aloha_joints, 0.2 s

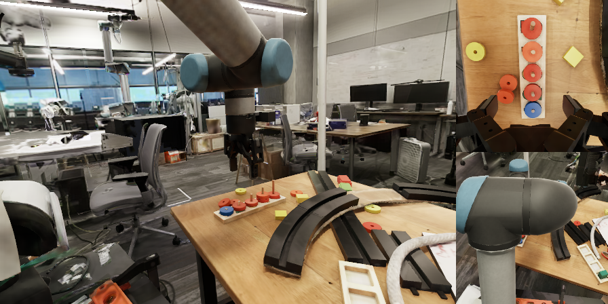R joints -169 -69 100 -121 -90 16, 551 241 110, 0 0 -100, -10 -100 0, 85. Camera 162 -228 302, 58 79 -22, 80 -60 -5
[-2.952, -1.208, 1.753, -2.119, -1.572, 0.287, 1.00]

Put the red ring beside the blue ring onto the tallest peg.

[-2.950, -1.187, 1.786, -2.169, -1.572, 0.286, 1.00]
